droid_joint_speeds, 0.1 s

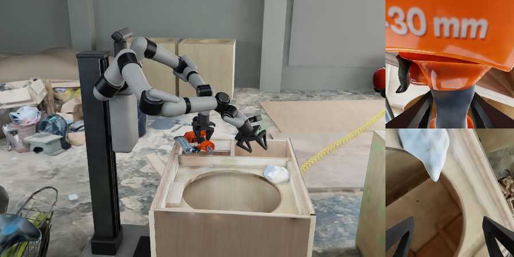R joints -49 43 -46 -95 11 52 -31, 594 -208 888, 52 10 -85, 76 -51 41, 75. L joints -57 34 -72 -108 -123 -72 5, 351 36 812, -1 -13 -99, 92 39 -6, 41. Camera 478 -1755 1533, -9 93 -34, 100 10 0

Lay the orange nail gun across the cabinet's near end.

[0.00, 0.00, 0.00, 0.00, 0.00, 0.00, 0.00, 0.15, -0.29, -0.21, -0.47, 0.02, -0.64, 0.35, 0.66, 1.00]
